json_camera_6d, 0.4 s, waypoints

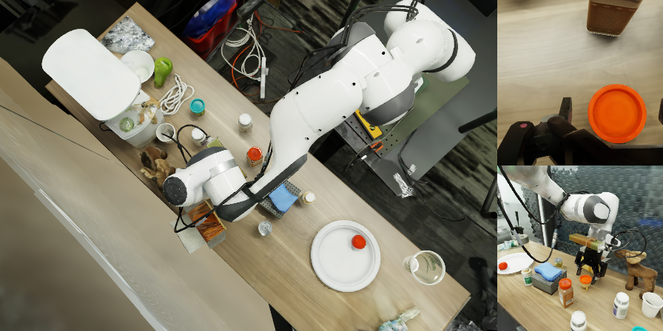R -63 35 1123, 31 -7 95, 61 78 -14, 75. Camera 1165, 0 -19 -98
{"arm": {"position": [-0.063, 0.035, 1.123], "rotation": [0.730, -0.619, -0.289, 0.607, 0.782, -0.142], "gripper": 0.075}}

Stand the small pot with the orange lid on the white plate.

{"arm": {"position": [-0.064, 0.041, 1.128], "rotation": [0.736, -0.622, -0.268, 0.604, 0.781, -0.155], "gripper": 0.075}}
